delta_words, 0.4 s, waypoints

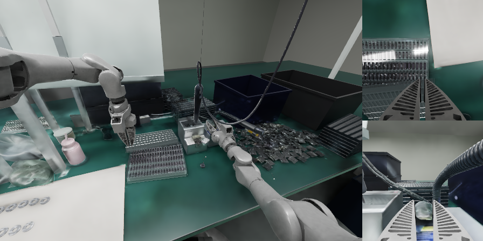R 187 519 769, -25 2 97, 97 0 25, 43. L -257 492 547, -1 100 5, -99 0 -15, 8. Base. Camera 640, 0 55 84, 100 0 0

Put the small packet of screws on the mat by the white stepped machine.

R right 22 down 5 near 118 tipnear 4 cw 4 tipright 1 close 3 L right 0 open 1
